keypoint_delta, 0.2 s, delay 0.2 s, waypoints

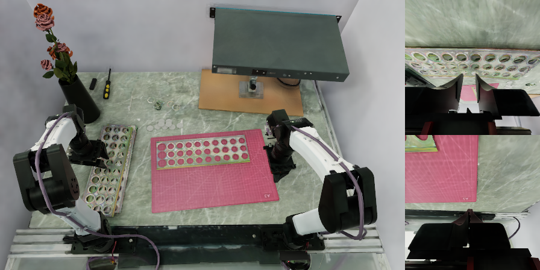R 263 868 362, 1 100 -1, 99 -1 10, 0. L -344 897 429, 0 100 0, 5 0 100, 31. Camera 949, 1 85 52, 100 -1 0

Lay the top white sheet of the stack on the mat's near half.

R499500500501500500501500500 L502517496500500494501499503
